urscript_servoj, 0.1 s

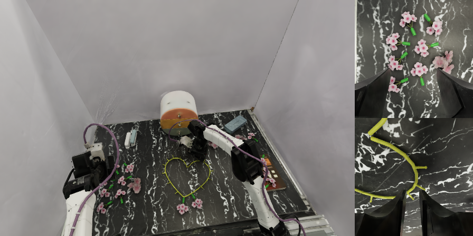R joints 27 136 117 -68 -10 -41, 399 -95 42, -2 17 -99, 93 -35 -8, 22. L joints 16 62 53 -38 7 6, 283 369 185, 70 8 -71, 12 -99 1, 70. Camera -93 58 892, 69 -4 -72, -8 -100 -3
servoj([0.4670, 2.3717, 2.0452, -1.1820, -0.1675, -0.7201]) # right
rq_move(192) # right
servoj([0.2878, 1.0736, 0.9329, -0.6605, 0.1151, 0.1025]) # left
rq_move(54) # left

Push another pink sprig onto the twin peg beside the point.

servoj([0.4663, 2.3685, 2.0483, -1.1719, -0.1695, -0.7192]) # right
rq_move(191) # right
servoj([0.2847, 1.0757, 0.9492, -0.6583, 0.1125, 0.1011]) # left
